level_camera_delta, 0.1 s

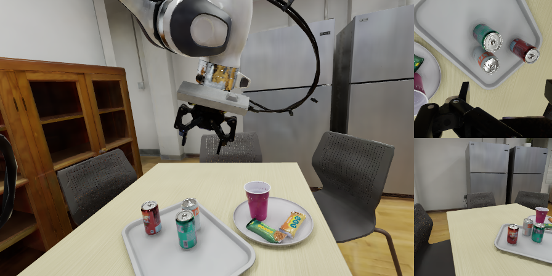R -32 150 506, -30 93 23, -94 -32 7, 87. Camera 474, -2 23 97, 100 10 0

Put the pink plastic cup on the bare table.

R567559518527487493500
